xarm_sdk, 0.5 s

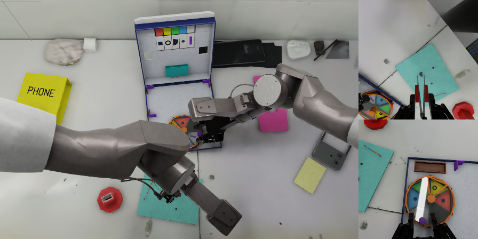R 409 -61 43, -11 58 -81, 98 18 0, 27. L 253 -6 112, -5 -8 -100, -76 65 -2, 23. Camera 149 -1 863, 34 -1 -94, 0 -100 1
right.set_servo_cartesian([408.5, -61.1, 43.4, -179.9, -36.2, 100.1])
right.set_gripper_position(330)
left.set_servo_cartesian([252.7, -5.9, 112.0, -179.1, -5.1, -130.3])
left.set_gripper_position(280)

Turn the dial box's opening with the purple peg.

right.set_servo_cartesian([409.0, -61.2, 40.2, -179.8, -36.0, 100.0])
right.set_gripper_position(65)
left.set_servo_cartesian([252.9, -6.0, 111.9, -179.0, -5.1, -130.3])
left.set_gripper_position(249)
